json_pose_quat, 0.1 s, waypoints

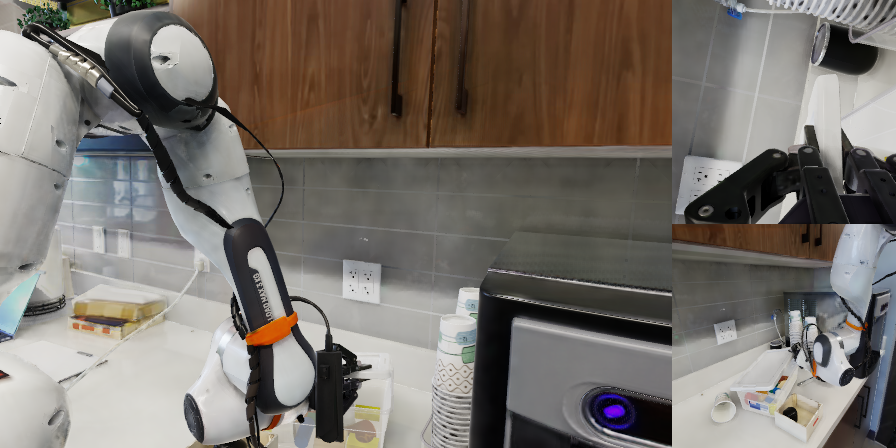R 597 -64 174, 95 -28 -10, -15 -16 -98, 14. Camera -70 -408 545, 84 53 -11, 53 -85 3
{"arm": {"position": [0.597, -0.064, 0.174], "rotation": [0.346, -0.500, 0.549, -0.573], "gripper": 0.014}}

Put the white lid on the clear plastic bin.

{"arm": {"position": [0.594, -0.076, 0.170], "rotation": [0.351, -0.503, 0.549, -0.568], "gripper": 0.000}}
